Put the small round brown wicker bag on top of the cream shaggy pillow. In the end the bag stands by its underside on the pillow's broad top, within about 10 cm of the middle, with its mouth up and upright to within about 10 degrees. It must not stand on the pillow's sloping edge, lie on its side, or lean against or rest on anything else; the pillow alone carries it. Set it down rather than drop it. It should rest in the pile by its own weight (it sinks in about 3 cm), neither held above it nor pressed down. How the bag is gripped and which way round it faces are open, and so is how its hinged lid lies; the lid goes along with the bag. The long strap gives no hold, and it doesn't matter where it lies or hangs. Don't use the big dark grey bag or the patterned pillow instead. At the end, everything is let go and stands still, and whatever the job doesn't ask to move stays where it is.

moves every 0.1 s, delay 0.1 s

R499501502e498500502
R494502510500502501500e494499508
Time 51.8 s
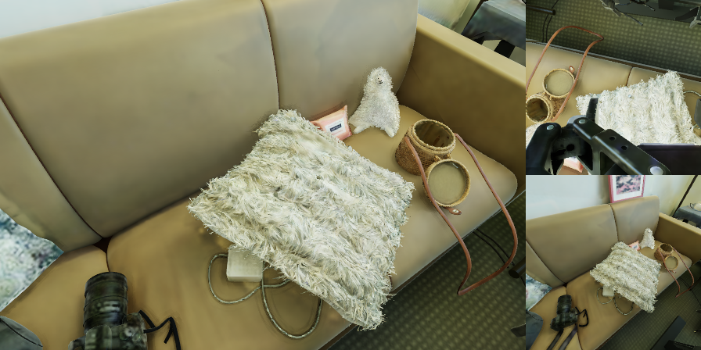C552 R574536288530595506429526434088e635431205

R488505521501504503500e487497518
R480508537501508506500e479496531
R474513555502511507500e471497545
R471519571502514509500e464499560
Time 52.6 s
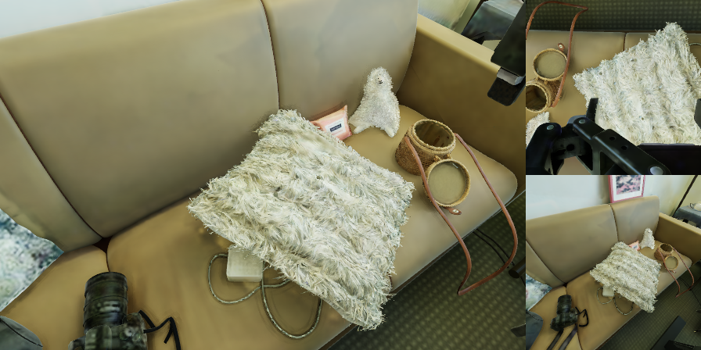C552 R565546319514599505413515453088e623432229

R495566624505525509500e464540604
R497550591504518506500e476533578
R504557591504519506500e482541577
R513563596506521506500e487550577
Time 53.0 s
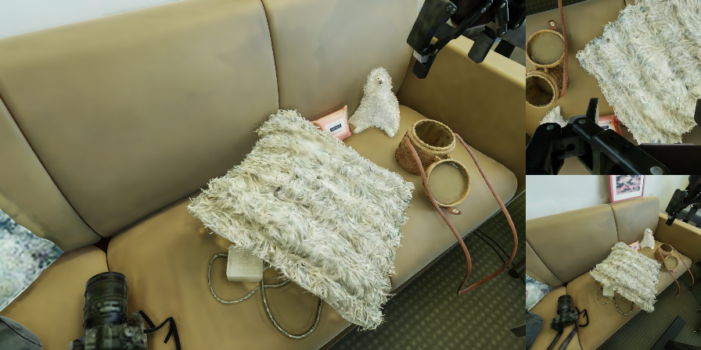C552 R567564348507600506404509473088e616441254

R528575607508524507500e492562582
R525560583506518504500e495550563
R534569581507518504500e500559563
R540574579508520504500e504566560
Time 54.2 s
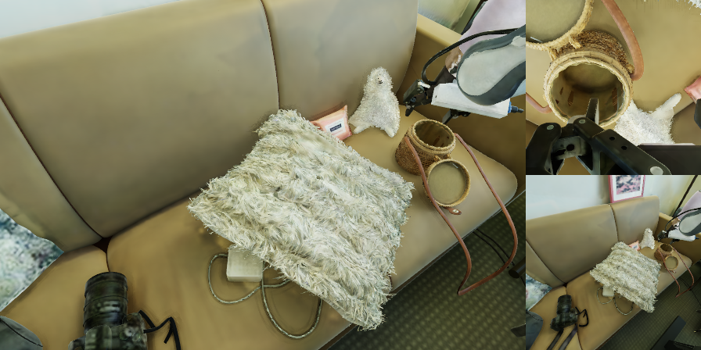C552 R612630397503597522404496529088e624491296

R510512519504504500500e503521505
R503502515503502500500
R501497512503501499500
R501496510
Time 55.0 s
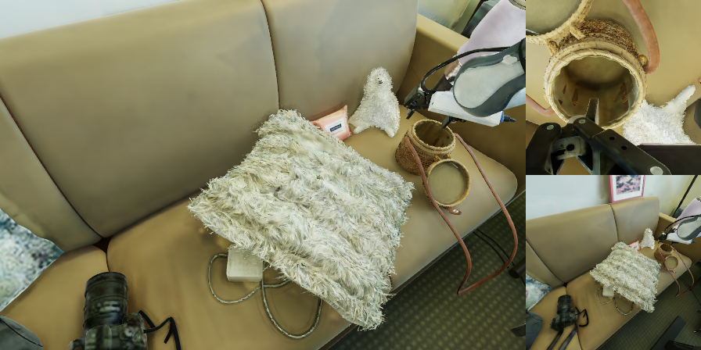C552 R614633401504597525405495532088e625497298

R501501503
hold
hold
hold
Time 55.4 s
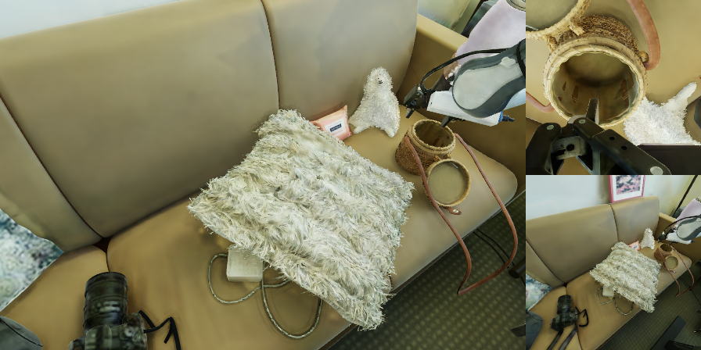C552 R614633402504597526405496532088e625498298

hold
hold
hold
R499513503500500501472
R499526507500500501472
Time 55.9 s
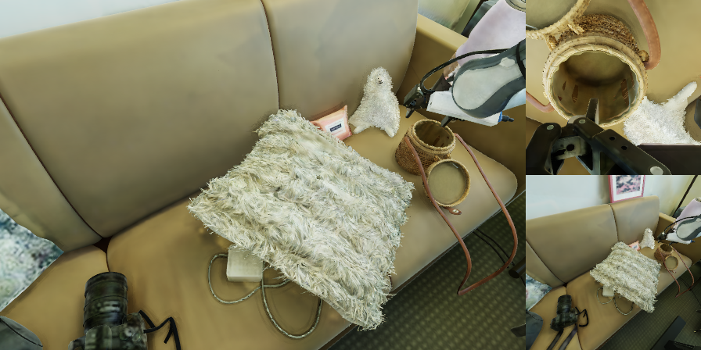C552 R614633402504596526405496532084e625499298

R499526507500500501475
R498530509500500501485
R498529511500500501495
R498527512
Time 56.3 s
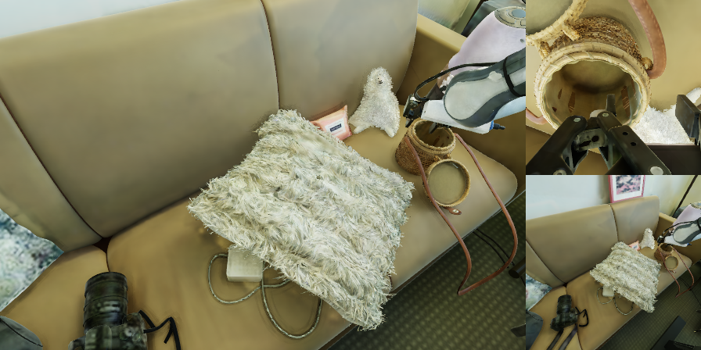C552 R614641404504596526405496532059e625506299

R498524511
R498519509
R498516507
R498513506
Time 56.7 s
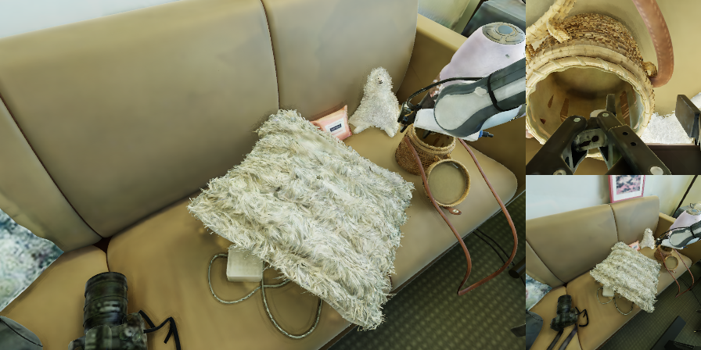C552 R614648406504596527405495532059e625514299

R498511505
R497510504
R497510504
R497511503
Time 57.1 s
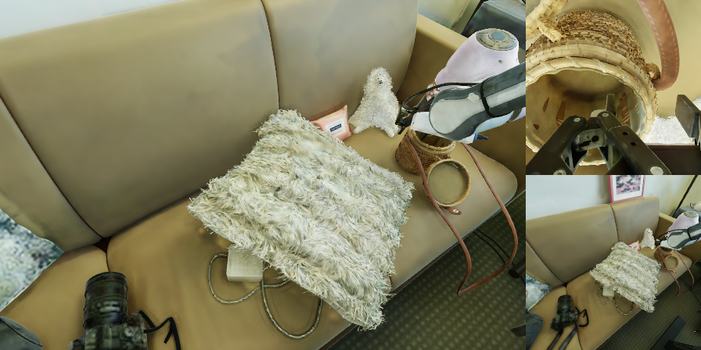C552 R614650407505596528405496532059e625519299

R497509502
R497506501
R498503500
R498501500
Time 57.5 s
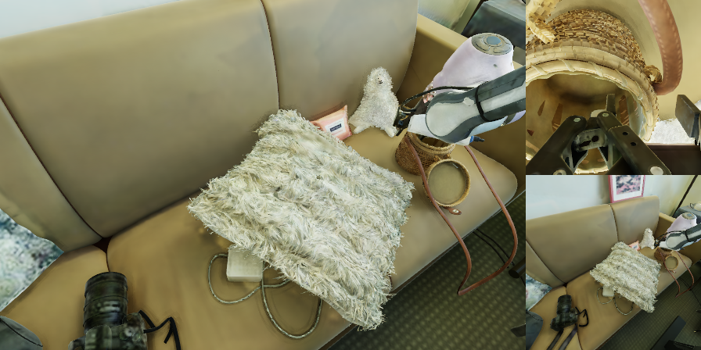C552 R614652408505596528405495532059e625522298

R498500499
hold
hold
hold
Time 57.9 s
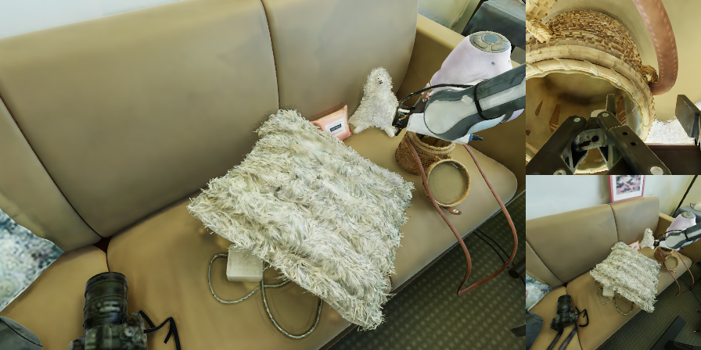C552 R613652408504596526405496532059e625522298

hold
hold
hold
hold
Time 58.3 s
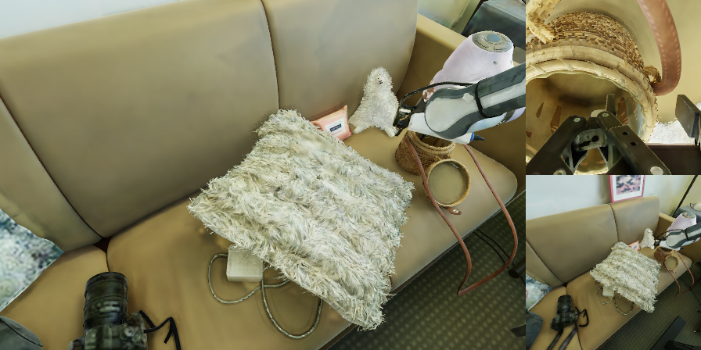C552 R614653408503597526405495532059e625522298

hold
hold
R500500500500500499460
R500500500500500499460
R500500500500500499460
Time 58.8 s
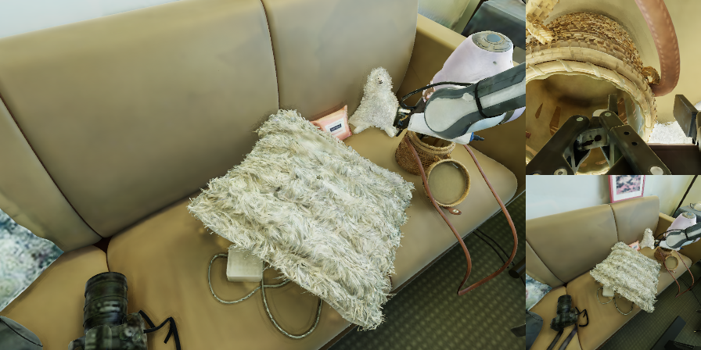C552 R613652408503597526405495532046e625522298

R500500500500500499460
R500500500500500499464
R500500500500500499474
R500500500500501499483
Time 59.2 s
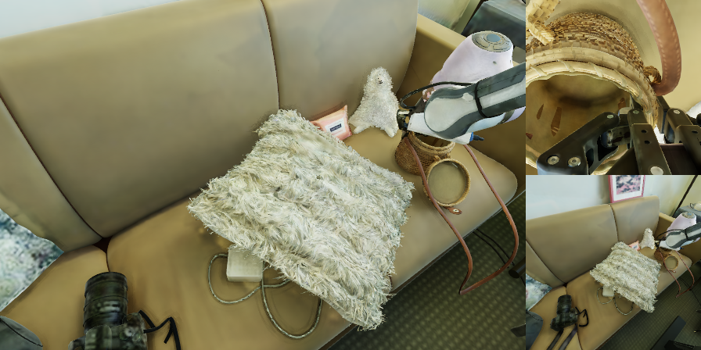C552 R613652408503597526405495532016e625522298

R500500500500501499484
R501500500500501500484
hold
hold
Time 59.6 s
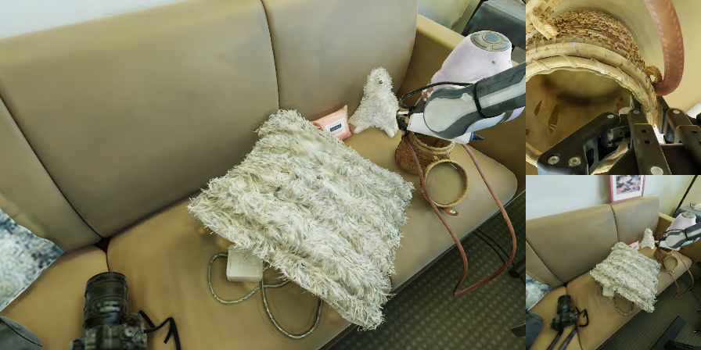C552 R613652408504597526405495531016e625522298

hold
hold
R499491499
R498482499
R495466497
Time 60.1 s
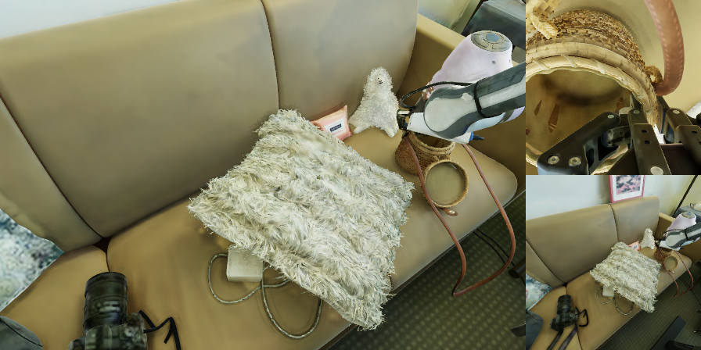C552 R613652408504597526406495532015e625521298

R493451495
R491433490
R490421486
R486416478
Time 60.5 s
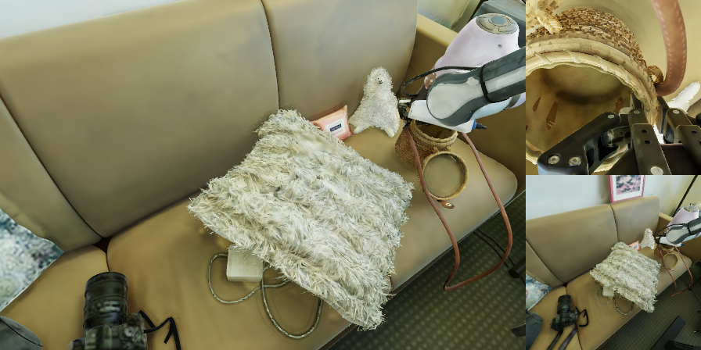C552 R610640411503596528406494533015e624511298

R483416471
R475422461497499499490
R469428455497499498490
R466443452497499498490
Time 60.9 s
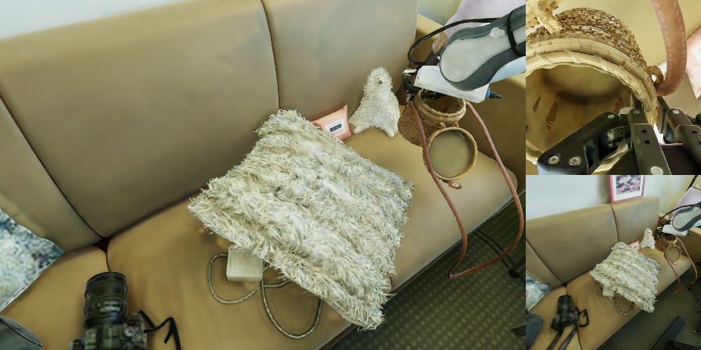C552 R602618409503596528406493533015e620493296

R467455452497499498490
R469464454497499498490
R471473456498499498490
R470478458
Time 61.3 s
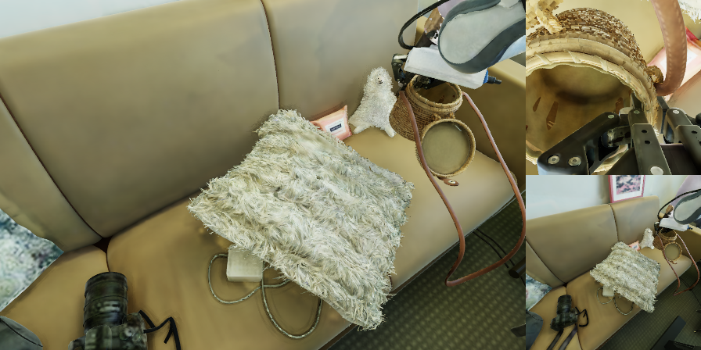C552 R589608400503596527406493533015e614481291

R469480459
R480483468
R479485470
R478487470
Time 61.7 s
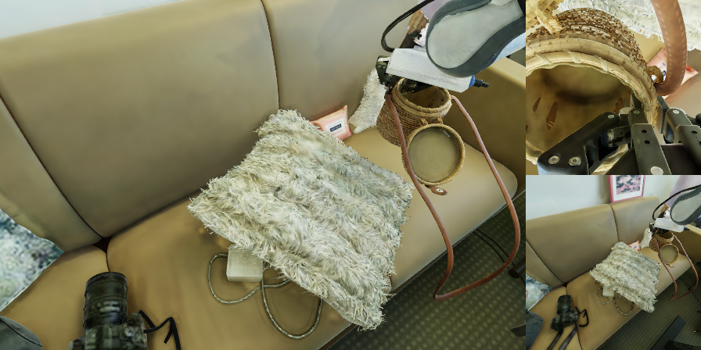C552 R578606392503597526406494534015e608476287

R472488468
R479488473
R477488472
R476488471
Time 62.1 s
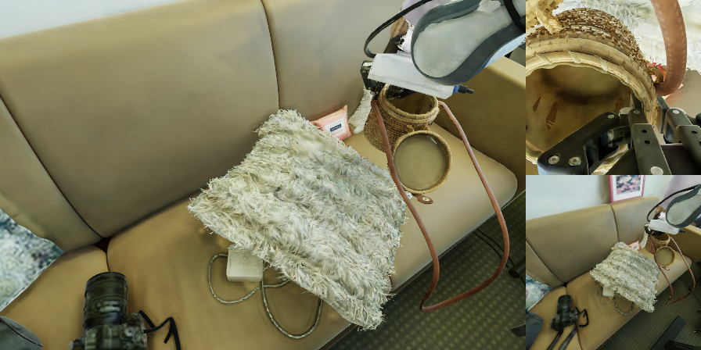C552 R568606387503597525406494534015e603475285

R471488469
R480488474
R478489473
R477489472
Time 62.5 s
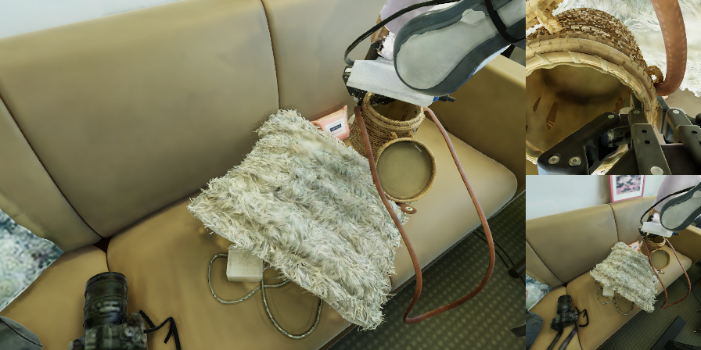C552 R558606381503597525406494534015e598474282

R472489469
R481489474
R479490473500498498490
R479491473500498498490
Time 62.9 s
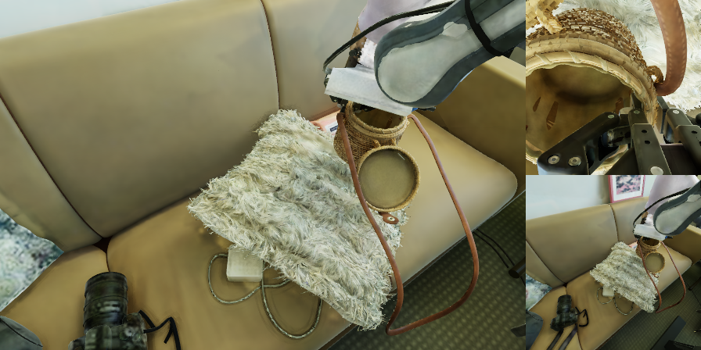C552 R548607375502597526406493534015e593474279

R474493470500498498490
R482492476500498497490
R480495475500498497490
R477498476501498497490
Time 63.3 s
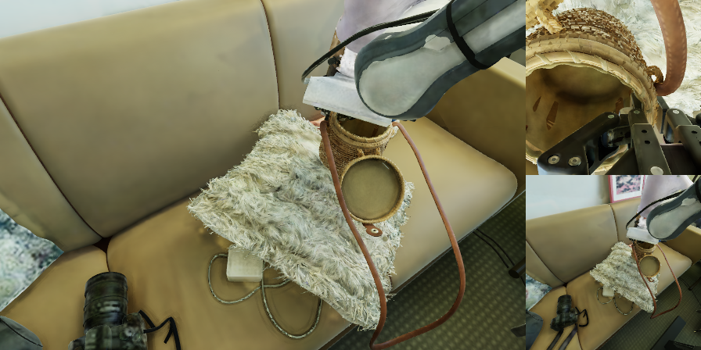C552 R539607369503597525406494534015e589474276

R472501475501498498490
R479501481
R480505484501498498490
R483508488501498498490
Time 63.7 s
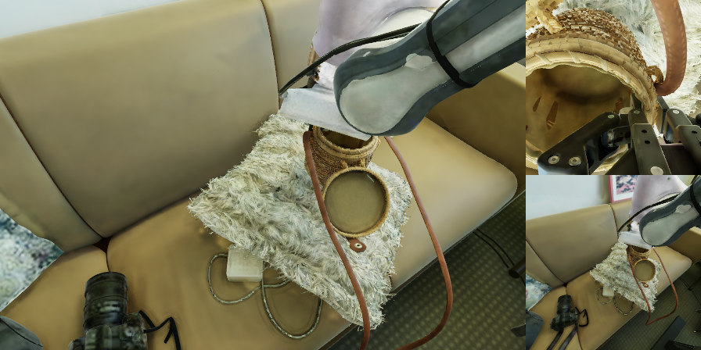C552 R530608362503597525406494534015e585475273

R483509490501498498490
R483509491501498498490
R487506494502498498490
R490504496502498498490
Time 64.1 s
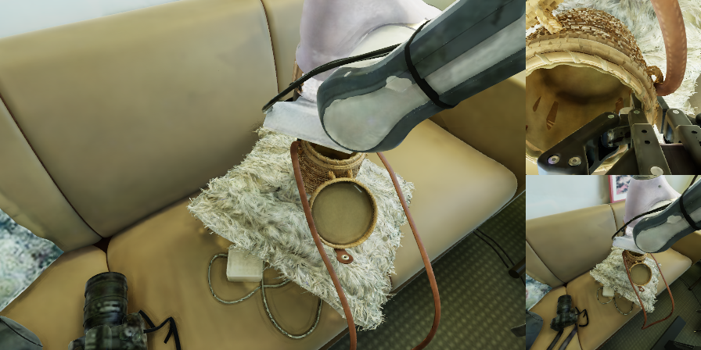C552 R525612358503597524406494534015e582477272

R493503498502498498490
R494503498501498498490
R495503498501498498490
R495503498501498498490
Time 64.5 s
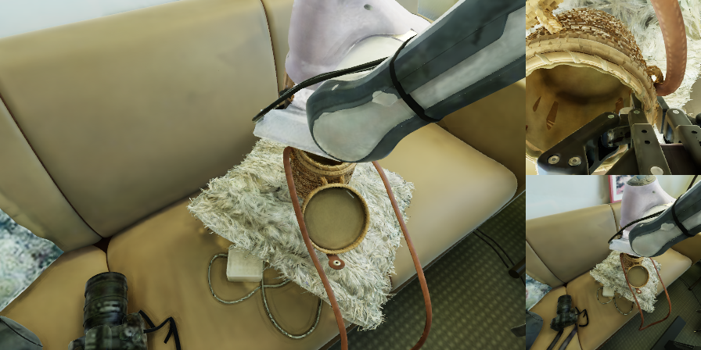C552 R522614357503597525406494534015e580479271

R494503497501498498490
R494503497501498498490
R496501498
R498500499
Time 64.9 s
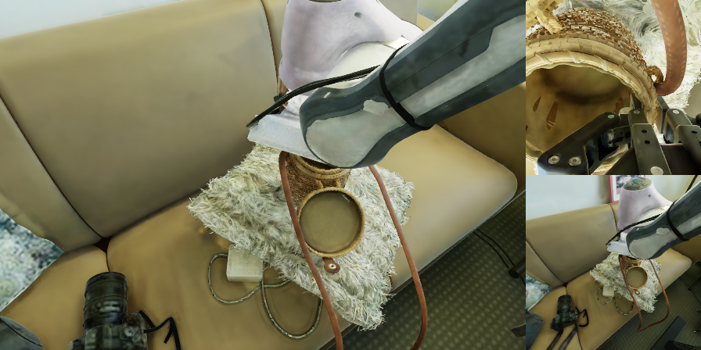C552 R520615356503597524406495534015e579480271

hold
R501497501
R501497501
R501497501
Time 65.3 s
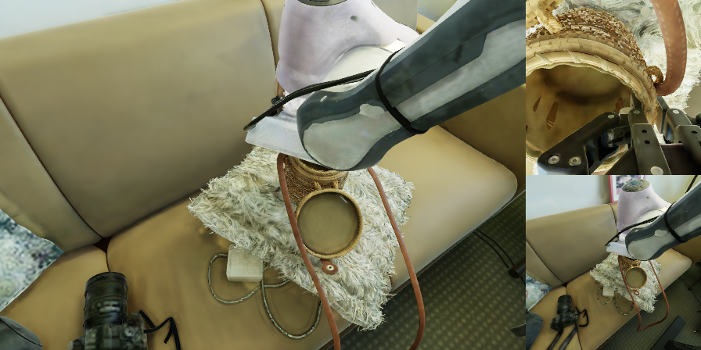C552 R520615356503597525406495534015e579481271

R501497500
R501498500
R501498499
R501498499
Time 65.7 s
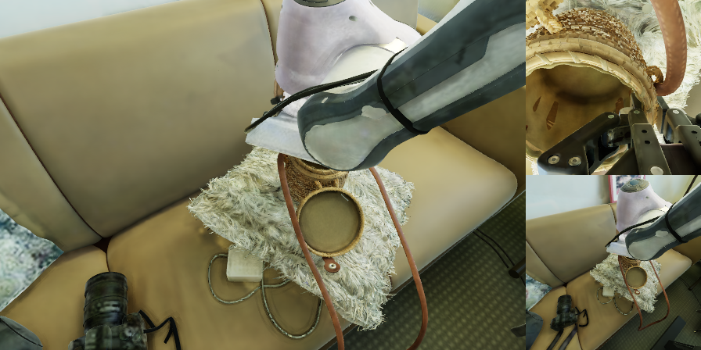C552 R520615357504597526405496532015e579481271

R501498499
R501498499
R501498499
R501498499
R501498499
R501498499
R501498499
R501499499
hold
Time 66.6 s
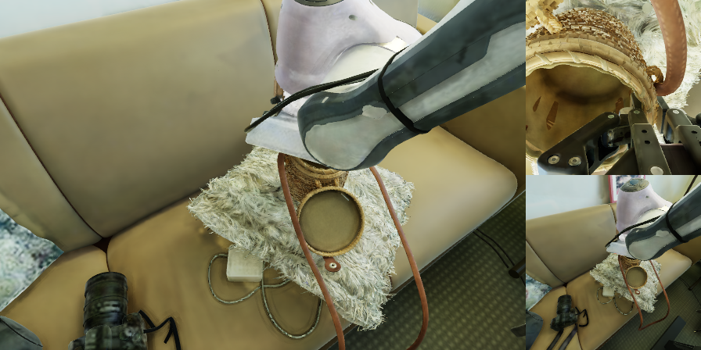C552 R520615357504597526405496532015e579481271

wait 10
R499502499
R499506499
R499508500
R498510500
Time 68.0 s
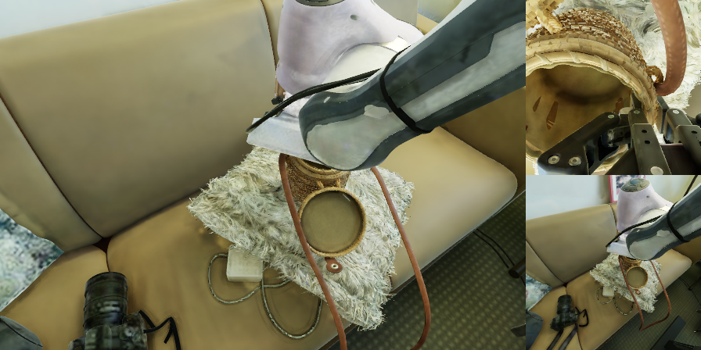C552 R521615356505597525405496532015e579480271

R497512501
R497513502
R496515503
R496517503
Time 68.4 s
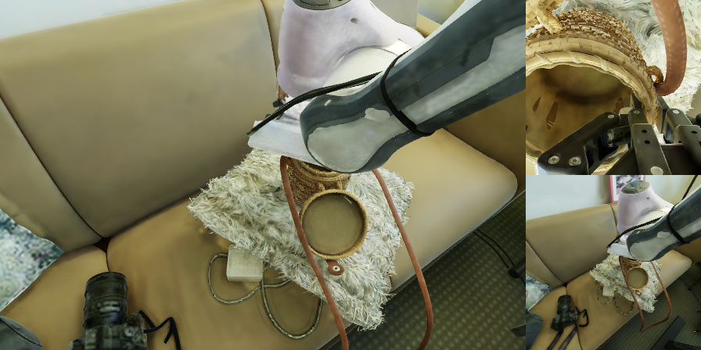C552 R522616355505597525405497532015e579481271

R495519504
R494517505
R493517506
R492517507
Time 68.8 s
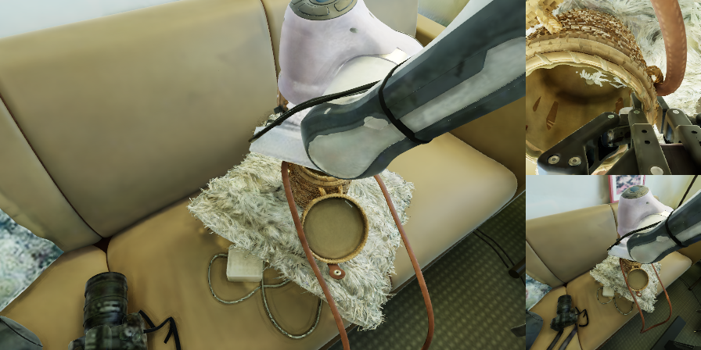C552 R522619354506597524405498532015e578482272

R492517508
R491517508502500502490
R491517509502500502490
R491518510502500502490
